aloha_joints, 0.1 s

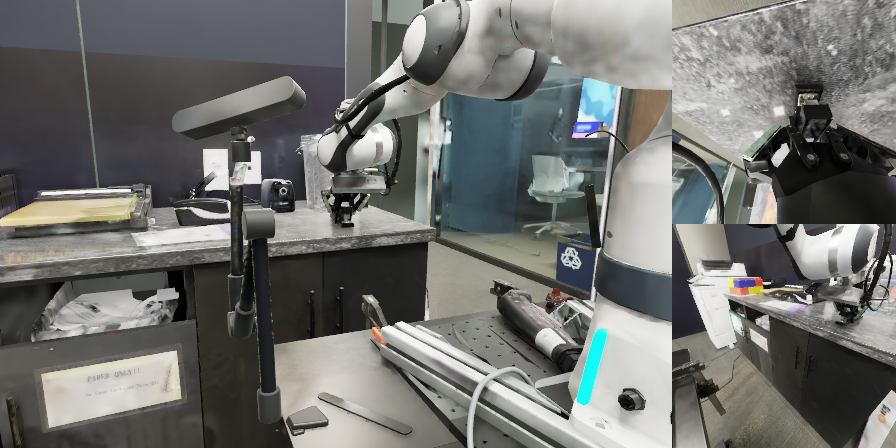R joints -5 71 9 -52 -19 147 15, 888 3 16, 42 -4 -91, 10 100 0, 36. Camera -247 384 246, 93 -30 -20, -30 -95 0
[-0.080, 1.231, 0.164, -0.907, -0.326, 2.571, 0.264, 0.41]

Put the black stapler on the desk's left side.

[-0.093, 1.106, 0.173, -1.016, -0.326, 2.554, 0.271, 0.00]
